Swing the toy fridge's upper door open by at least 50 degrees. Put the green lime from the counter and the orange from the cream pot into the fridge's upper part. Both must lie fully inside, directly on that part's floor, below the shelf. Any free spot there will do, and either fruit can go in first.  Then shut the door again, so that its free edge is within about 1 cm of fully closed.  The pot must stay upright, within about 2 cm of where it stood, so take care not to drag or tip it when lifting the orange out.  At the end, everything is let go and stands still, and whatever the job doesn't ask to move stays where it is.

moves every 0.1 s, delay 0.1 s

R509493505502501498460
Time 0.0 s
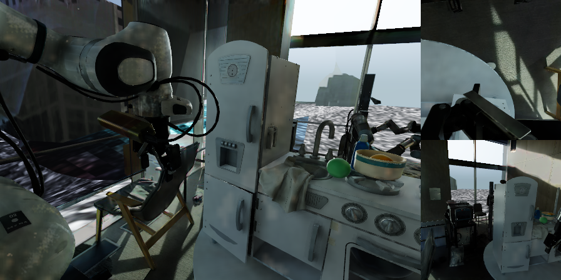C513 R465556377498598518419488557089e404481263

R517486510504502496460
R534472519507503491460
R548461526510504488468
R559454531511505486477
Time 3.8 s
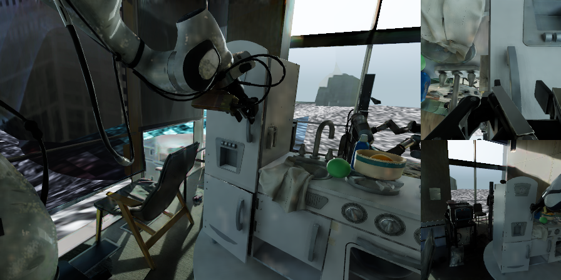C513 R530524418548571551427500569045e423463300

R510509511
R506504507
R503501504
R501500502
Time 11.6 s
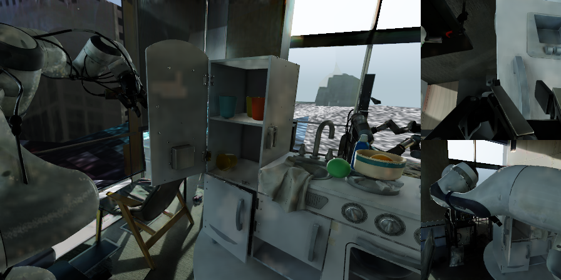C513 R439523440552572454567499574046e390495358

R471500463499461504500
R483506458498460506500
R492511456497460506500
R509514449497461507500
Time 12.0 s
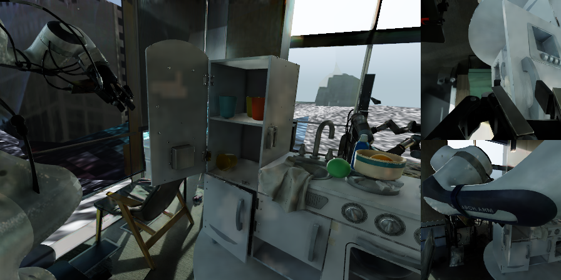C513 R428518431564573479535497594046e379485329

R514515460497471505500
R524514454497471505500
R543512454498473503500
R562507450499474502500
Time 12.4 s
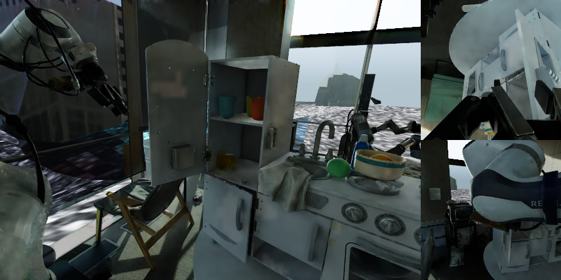C513 R430521418560580498505499600046e384478300

R579504453500480499540
R587503459501484496540
R591503470501489494538
R592503477501492493529
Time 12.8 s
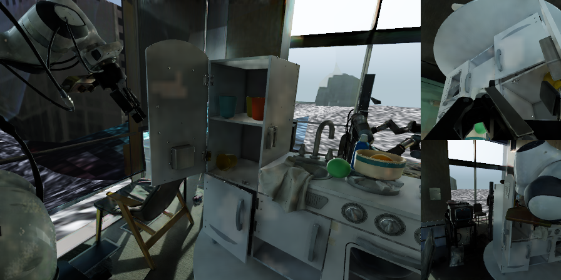C513 R452524405555583509486499599061e389478283

R593503483500495492521
R594501487500496492512
R595500489499497492500
R595501491499497493500
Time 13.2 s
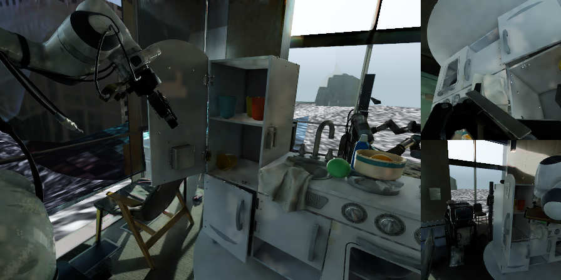C513 R479526399557581513482497598086e391477283

R595501493499497494500
R595501495498497494500
R595502496498497494500
R596502498498496494500
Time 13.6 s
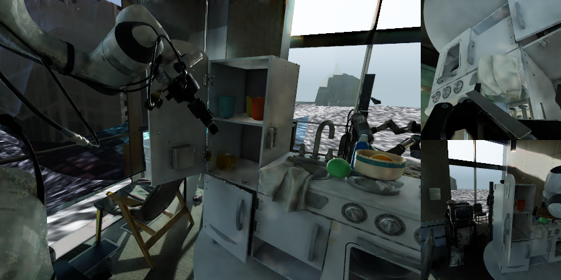C513 R507529395559579514481496598086e396472291

R597502503498495494500
R598502506498495495500
R599505511498493495500
R600508515498492495500
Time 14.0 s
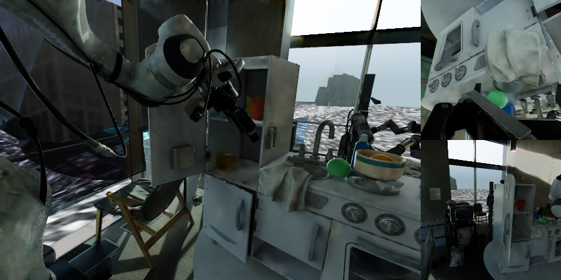C513 R533532392561577516479496598086e409466302

R601512519498491494500
R601514522498490494500
R601516525499489493500
R601517527499489493500
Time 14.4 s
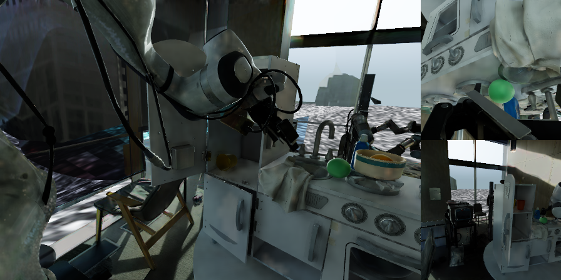C513 R559538394562575521472497596086e430463312

R595516527499489493500
R588514526499490494500
R572508523499491494500
R558502521500493495500
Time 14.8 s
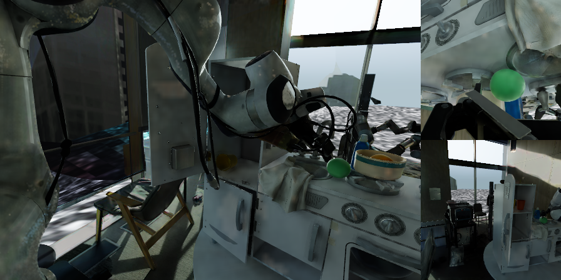C513 R583546398563573526464498593086e453467320

R538495517500495496500
R523490514500496496500
R513487511500497497500
R508486508500497497500
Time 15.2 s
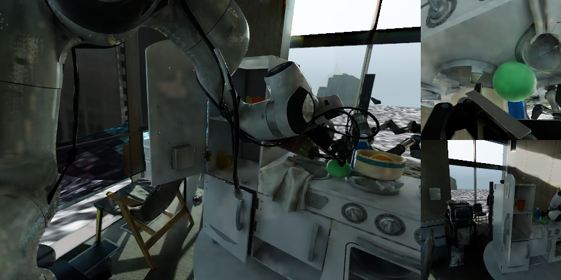C513 R594549400563572527461499592086e463471323

R505486507500497497500
R505488507500498497500
R504490506
R502494505
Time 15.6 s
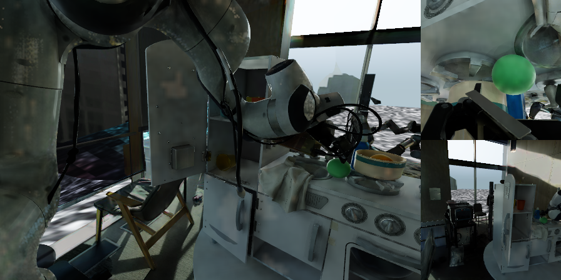C513 R595547401564571528460499592086e463471324

R501498503
hold
hold
hold
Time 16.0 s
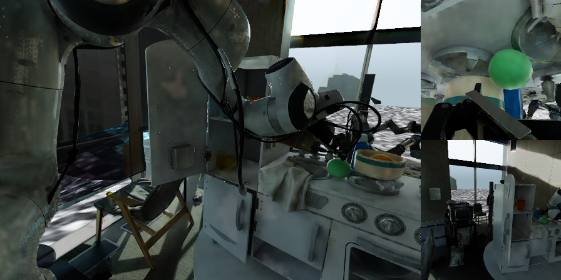C513 R595546403565571529460499591086e463471324

hold
hold
hold
hold
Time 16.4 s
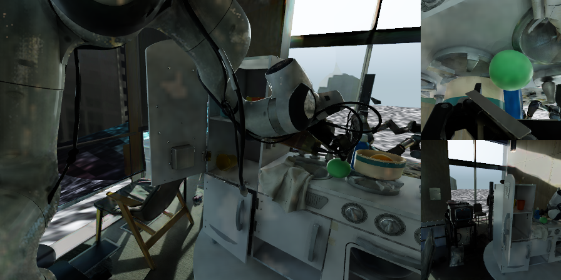C513 R595546403565571529459500591086e463471324

hold
hold
hold
R507508503
R515517507
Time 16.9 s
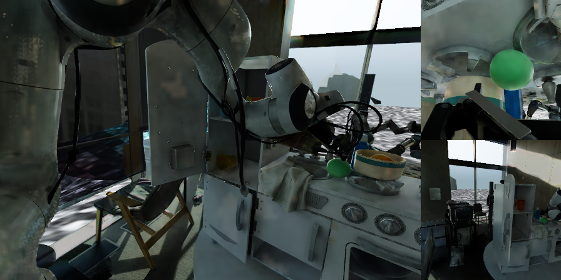C513 R596546403565571529459501591086e464472324

R524526511
R531532514
R531531515
R529528515
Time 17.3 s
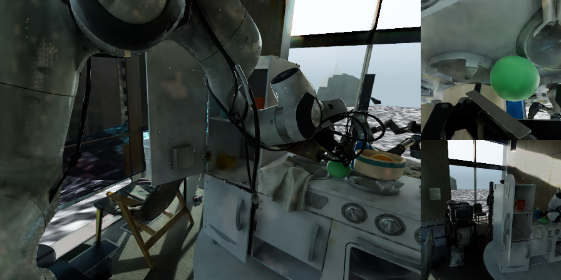C513 R600553404564571529459500591086e469475326

R523520514
R518513511
R512505508
R507501505
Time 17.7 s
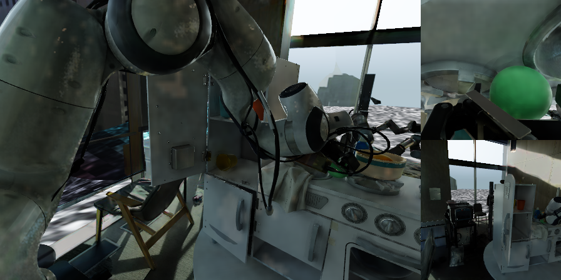C513 R607560407564571529459500591086e476480329

R504498503
R502498502
hold
hold
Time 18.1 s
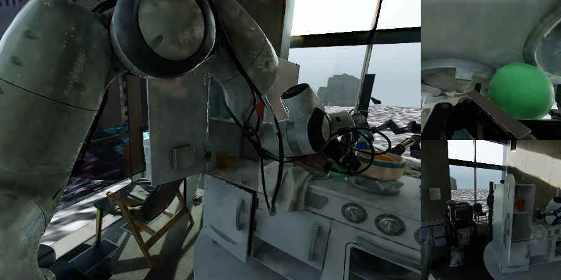C513 R608560408564571529459500591086e477481330

R500501501500500500460
R500501500500500500460
R501501500500500501460
R501501499500500500460
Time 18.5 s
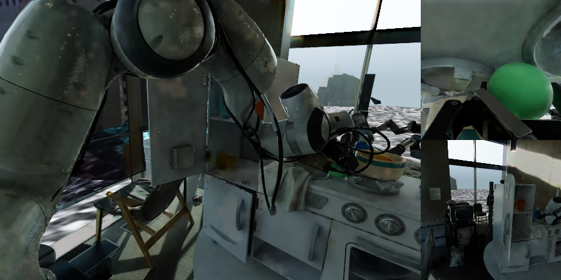C513 R608560408565570529459500591072e477481330

R500501499500500501460
R500501499500500501460
R500501499500500501460
R497490498
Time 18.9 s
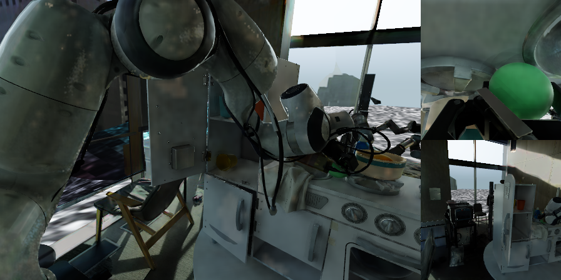C513 R608559408565570529459500591070e477481330

R494479496
R486466494
R478456490
R459457484498496501490
R442463477498494501490
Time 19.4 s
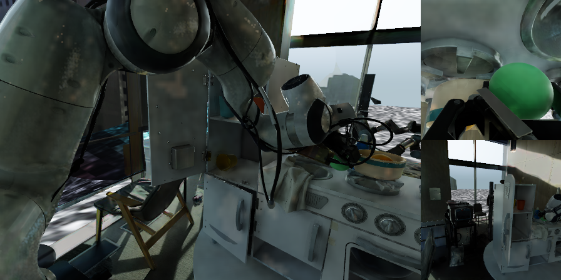C513 R608551408566569530460498591070e474479328

R421477471497491502490
R407487466497489502490
R398497471497488500490
R394504475498488498490
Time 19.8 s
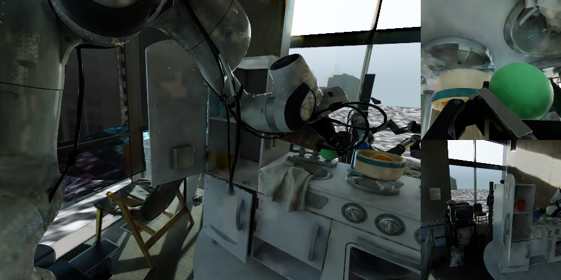C513 R593543405562570536453497588070e461470323

R393512484498488496490
R395516491499488495490
R398520498500488494490
R403521501501488493490
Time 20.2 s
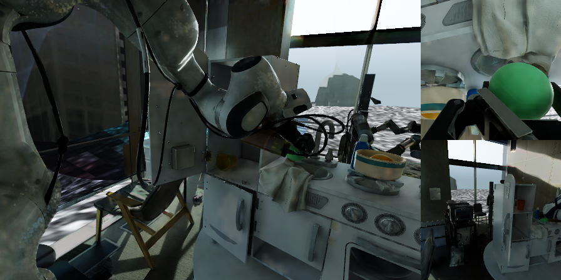C513 R566545405558568544442496582070e443464319

R408523506501488493490
R413524511501488494490
R423526522501487495490
R433527532501487496490
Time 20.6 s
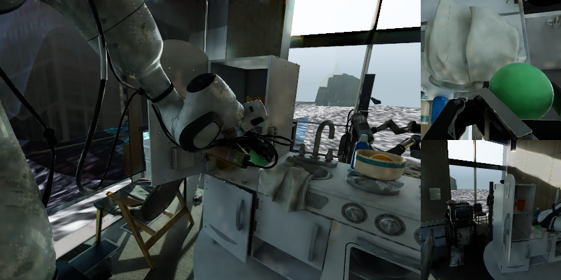C513 R540553412556564553432498574070e436463315

R450525538500489498490
R464525542500491499490
R478521536500493499490
R488516531500495499490
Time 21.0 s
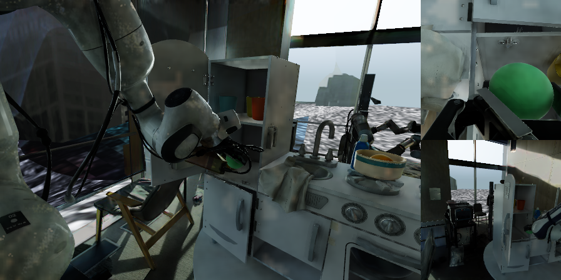C513 R524560424550563559424499565070e438463317

R496509520500497498490
R500503512
R501499506
R500498502
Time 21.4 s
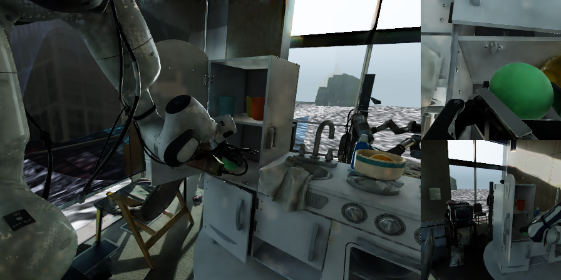C513 R522564430548564560422499563070e441465323

R499498501
R498498500
R498499500
R498500500
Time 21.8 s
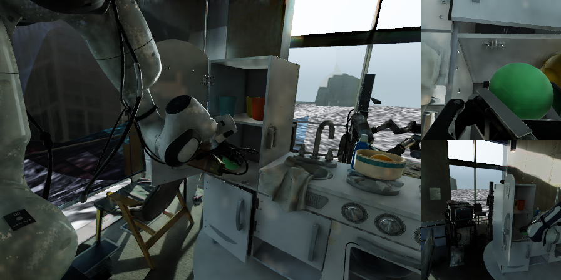C513 R522563431549563560422500563070e441465323

R498501499
R498501498
R499501498
R499501498
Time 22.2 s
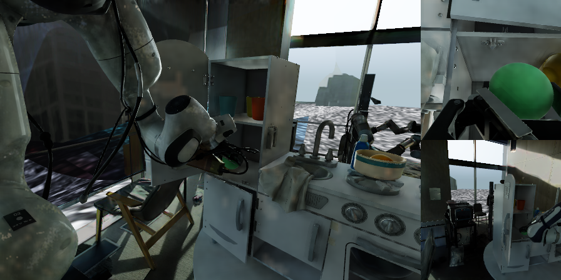C513 R522563431549563561422500562070e441465323

R499501498
R499500498
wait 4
R506503508501500500490
R513508517503500499490
R526517533505500497490
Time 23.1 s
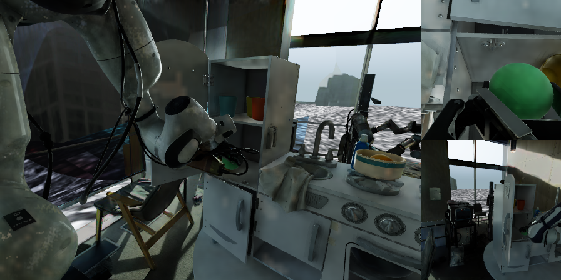C513 R522563431549562561422500562070e442465325

R538527548506500495490
R547532558506500495490
R551534563506500495490
R551529561505500496490
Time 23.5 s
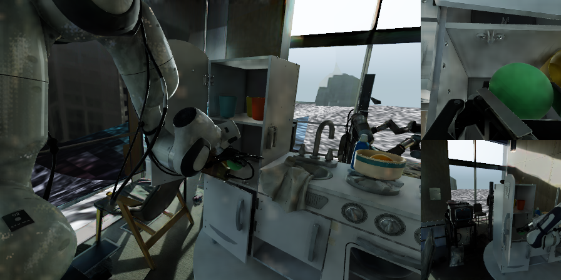C513 R529568440550557565421500562070e449470335

R548523558504500497490
R544516556503500498490
R542512554
R539511552
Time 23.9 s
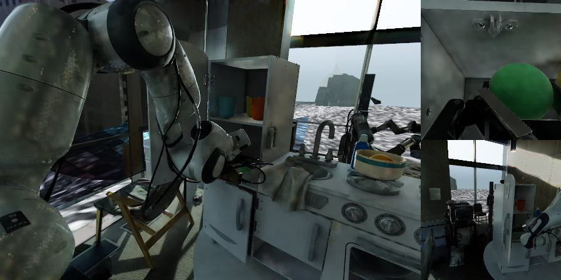C513 R540574454552553567421501562070e458479349

R538512550
R534512544
R530513539
R524514530
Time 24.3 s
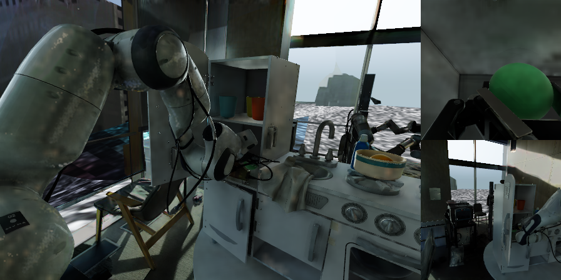C513 R549576466553552567421501561070e463487356

R519514524
R513512517
R510509512
R507507509
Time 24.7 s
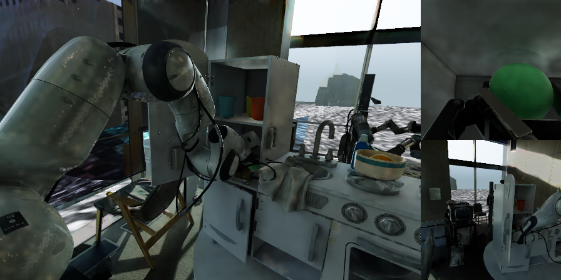C513 R553579471553552567421501561070e466492360

R506505507
R505504506
R505505505
R504504505499500502514
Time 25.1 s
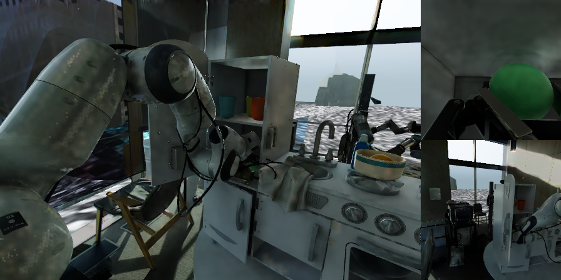C513 R554579472553552567421501561070e466493360

R504504504499500501511
R502503503500500501511
R500502501500500500505
hold
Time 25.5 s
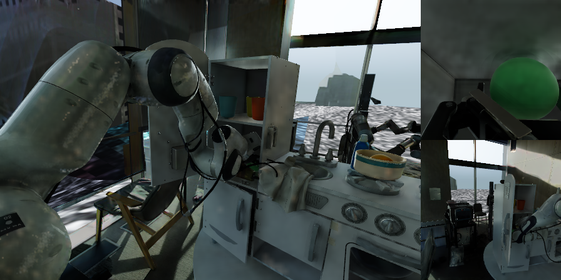C513 R555580473552553567421500562081e468494360

hold
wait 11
R500499499
R500499498
hold
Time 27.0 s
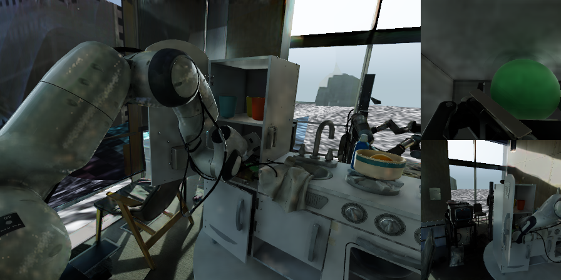C513 R555580473552553567421500561081e468494361

hold
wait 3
R491497489
R484494480
R474491466
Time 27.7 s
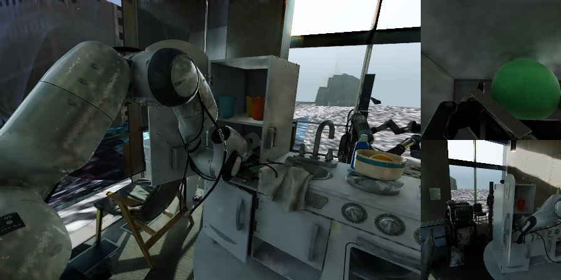C513 R554580472552552567421500561081e467493360

R466487455
R460483447498500502500
R456479441497500503500
R452472435495499504500
